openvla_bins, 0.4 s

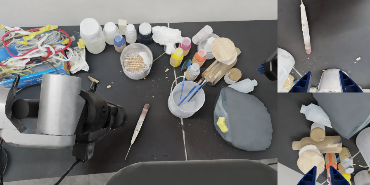R 309 -66 715, -14 12 98, -72 67 -19, 17. L -68 51 749, 24 7 97, -92 -29 25, 36. Camera 885, 0 -23 -97

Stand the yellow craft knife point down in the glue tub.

128 128 128 128 128 128 43 93 137 138 108 122 110 89
